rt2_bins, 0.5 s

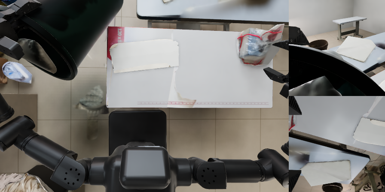R 472 -532 1168, 59 21 -78, 74 25 63, 108. L 600 365 1227, 76 -44 -48, -41 25 -88, 24. Camera 296 21 1754, 0 -6 -100, 1 -100 6

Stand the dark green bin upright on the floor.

0 128 128 128 128 128 128 0 138 172 89 134 138 153 255
